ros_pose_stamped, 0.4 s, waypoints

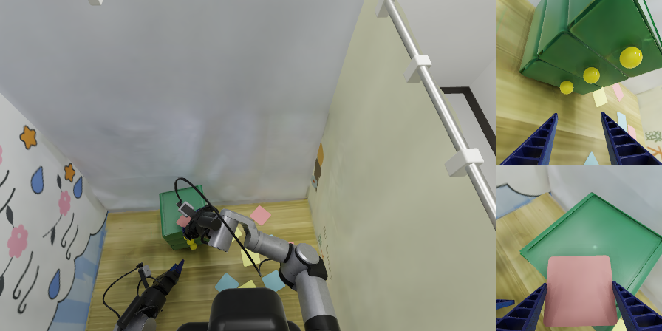R 457 187 265, 40 58 -71, 82 -57 0, 77. L 320 247 131, 83 -31 -46, 15 -67 72, 53. Camera 67 -22 1368, 49 -2 -87, -3 -100 0
right_pose: {position: {x: 0.4566, y: 0.1873, z: 0.2649}, orientation: {x: -0.819, y: -0.427, z: -0.340, w: 0.178}}
right_gripper: {position: 0.0771}
left_pose: {position: {x: 0.3198, y: 0.2472, z: 0.1313}, orientation: {x: 0.817, y: 0.250, z: 0.411, w: 0.317}}
left_gripper: {position: 0.0530}

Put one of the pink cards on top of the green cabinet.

right_pose: {position: {x: 0.4896, y: 0.2025, z: 0.2643}, orientation: {x: -0.807, y: -0.450, z: -0.334, w: 0.186}}
right_gripper: {position: 0.0719}
left_pose: {position: {x: 0.3436, y: 0.2377, z: 0.1313}, orientation: {x: 0.812, y: 0.253, z: 0.412, w: 0.327}}
left_gripper: {position: 0.0520}
